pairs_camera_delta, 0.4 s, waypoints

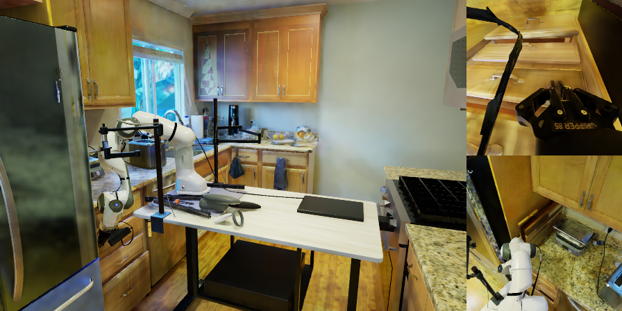R -737 496 1696, -45 72 52, -45 33 -83, 10. Camera 578, 0 -98 -20

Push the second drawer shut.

position x=+44 y=-35 z=-25 rotation rx=-3.0 ry=+5.0 rz=-3.1 grip=+1
